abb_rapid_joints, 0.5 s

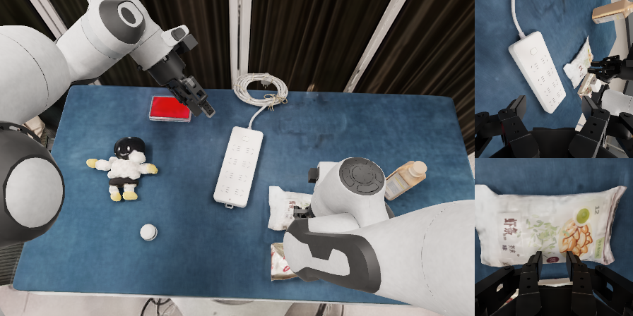R joints 4 4 4 -162 -2 166 -30, 361 -199 49, 1 -1 -100, -8 -100 1, 31. L joints 13 43 -20 -83 -25 95 0, 597 83 169, -44 -59 -68, -47 -49 74, 70. Camera 172 -4 855, 40 0 -91, 2 -100 1
T_ROB_R: MoveAbsJ [3.5,3.6,4.4,-162.4,-2.0,166.2,-30.4], vmax, fine, tool0;
T_ROB_R: g_MoveTo 31.5;
T_ROB_L: MoveAbsJ [13.3,42.5,-20.3,-83.2,-25.2,95.3,0.2], vmax, fine, tool0;
T_ROB_L: g_MoveTo 70.1;

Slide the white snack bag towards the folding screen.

T_ROB_R: MoveAbsJ [1.3,12.3,3.0,-148.6,-2.6,160.9,-33.6], vmax, fine, tool0;
T_ROB_R: g_MoveTo 31.8;
T_ROB_L: g_MoveTo 70.0;
